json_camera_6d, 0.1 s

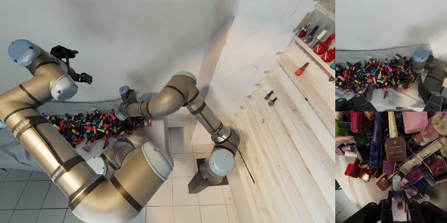R -252 90 1189, 14 77 62, 55 -58 60, 23. L -430 -144 728, -5 9 99, 100 -2 5, 87. Camera 1145, 0 -57 -82
{"right": {"position": [-0.252, 0.090, 1.189], "rotation": [-0.823, -0.255, 0.508, 0.550, -0.580, 0.601], "gripper": 0.023}, "left": {"position": [-0.430, -0.144, 0.728], "rotation": [-0.022, -0.996, 0.088, 0.999, -0.017, 0.052], "gripper": 0.087}}

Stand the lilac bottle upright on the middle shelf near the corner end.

{"right": {"position": [-0.250, 0.087, 1.183], "rotation": [-0.823, -0.256, 0.507, 0.551, -0.580, 0.601], "gripper": 0.000}, "left": {"position": [-0.430, -0.144, 0.728], "rotation": [-0.022, -0.996, 0.088, 0.999, -0.017, 0.052], "gripper": 0.087}}
